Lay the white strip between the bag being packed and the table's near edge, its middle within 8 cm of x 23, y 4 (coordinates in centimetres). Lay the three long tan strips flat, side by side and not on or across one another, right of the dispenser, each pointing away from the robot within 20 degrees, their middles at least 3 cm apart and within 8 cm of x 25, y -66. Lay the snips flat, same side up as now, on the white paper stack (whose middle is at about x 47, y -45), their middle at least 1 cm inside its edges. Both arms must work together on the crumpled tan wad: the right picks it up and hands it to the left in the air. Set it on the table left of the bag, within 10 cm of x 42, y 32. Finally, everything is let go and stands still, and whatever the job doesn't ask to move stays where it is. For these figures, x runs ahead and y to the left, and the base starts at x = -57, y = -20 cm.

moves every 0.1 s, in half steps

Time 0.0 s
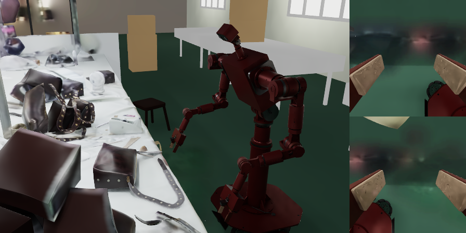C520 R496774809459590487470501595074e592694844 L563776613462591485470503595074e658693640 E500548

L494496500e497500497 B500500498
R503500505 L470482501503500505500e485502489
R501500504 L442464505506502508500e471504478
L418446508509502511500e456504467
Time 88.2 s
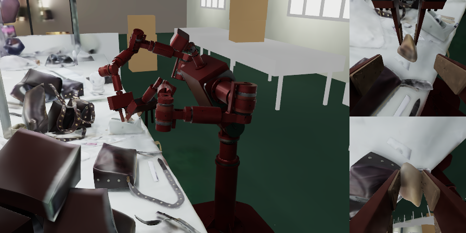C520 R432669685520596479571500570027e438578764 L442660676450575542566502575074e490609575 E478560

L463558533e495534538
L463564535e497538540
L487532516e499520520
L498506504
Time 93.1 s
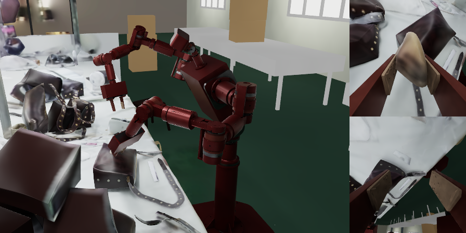C520 R421656695520596479571500570054e440574771 L439663571455577544564494576032e536612510 E478560

L535480427508498508490e575502467
L528484447506498506490e555502478
L517492471e530502489
L506498490e510502496
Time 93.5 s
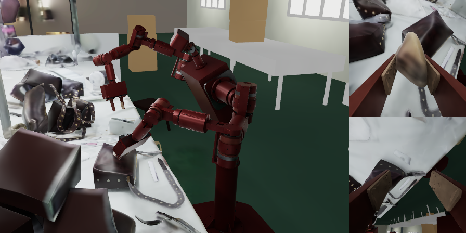C520 R421656695520596479571500570054e440574771 L444660561451574546563493577032e547612505 E478560

hold
hold
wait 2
L500518492e506508498
L501568474502498504490e520528495
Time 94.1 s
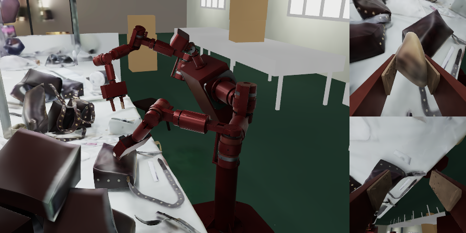C520 R421656695520596479571500570054e440574771 L444663560451573547564494577032e548614505 E478560

L510624450504496506490e542550493
L528662429502492506490e554560492
L547672418496490504490e560554494
L555648424492490502490e554540496
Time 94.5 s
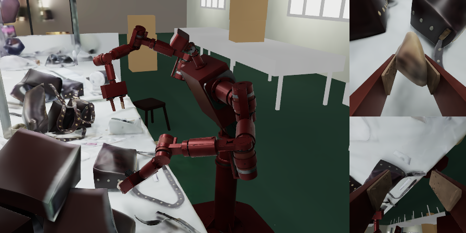C520 R421656695520596479571500570054e440574771 L450696545445571543561499580032e558625504 E478560

L542594450494492500490e536524499
L519538483e514510499
L504508498
hold
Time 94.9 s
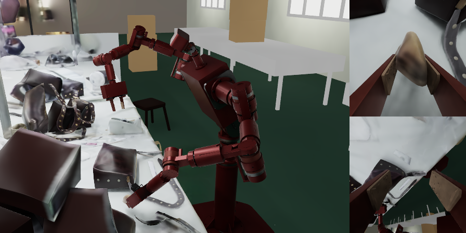C520 R421656695520596479571500570054e440574771 L455705541444572541558499581032e562628503 E478560

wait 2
L500512500
L500524500
L500528500
L500528500
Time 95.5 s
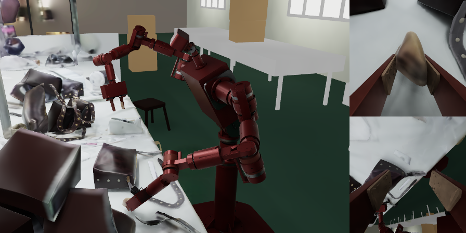C520 R421656695520596479571500570054e440574771 L454708540444572540558500581032e561629504 E478560

L502528502
L502522502
L500514500
L500512500
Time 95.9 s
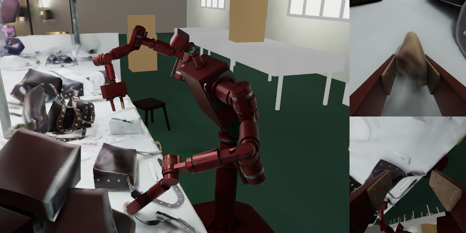C520 R421656695520596479571500570054e440574771 L455713540444572540558500581032e561631504 E478560

L500506500500500500520
L500502500500500500520
L500502502500502500506
hold
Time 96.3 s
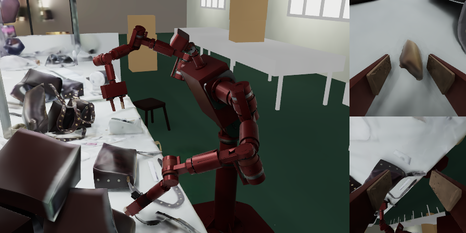C520 R421656695520596479571500570054e440574771 L455713540444572540559500581052e561631504 E478560

hold
hold
L510470494498500496500
L520440485496500494500
L521424479488500486500
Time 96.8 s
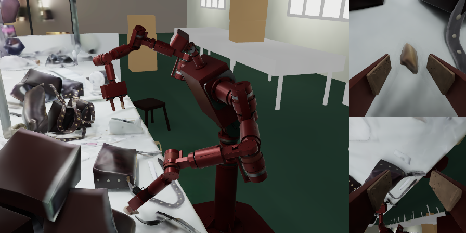C520 R421656695520596479571500570054e440574771 L458705539447576539558499581052e562626503 E478560

L523422479481500477500
L513418484479502477500
L510418490481502477500
L504422494481502477500
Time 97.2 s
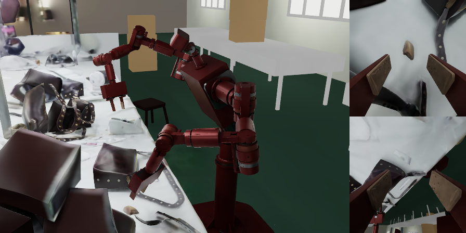C520 R421656695520596479571500570054e440574771 L462689535464589527558499582052e558617502 E478560

L498428498481502477500
L496460500490502486500
L496490502
L500500500
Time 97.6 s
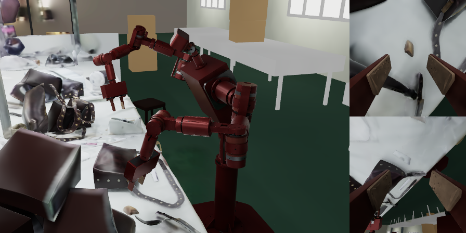C520 R421656695520596479571500570054e440574772 L460681536471593521559500581052e551612504 E478560

hold
hold
hold
hold
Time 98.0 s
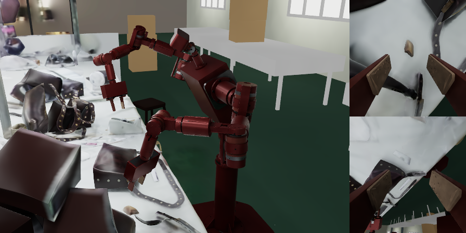C520 R421656695520596479571500570054e440574772 L460681535471593521559500581052e551612504 E478560

hold
hold
hold
hold
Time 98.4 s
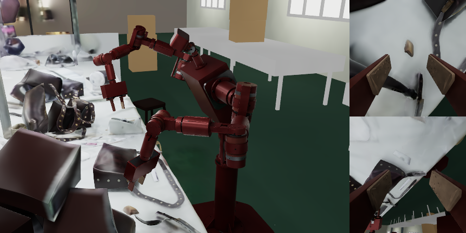C520 R421656695520596479571500570054e440574772 L460681535471593521559500581052e551612504 E478560

hold
hold
hold
hold
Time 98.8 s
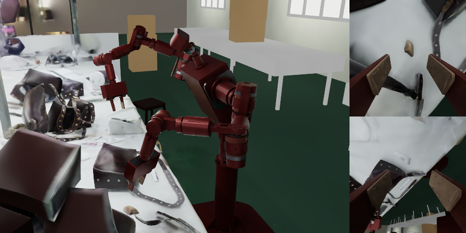C520 R421656695520596479571500570054e440574772 L460681535471593521559500581052e551612504 E478560

done
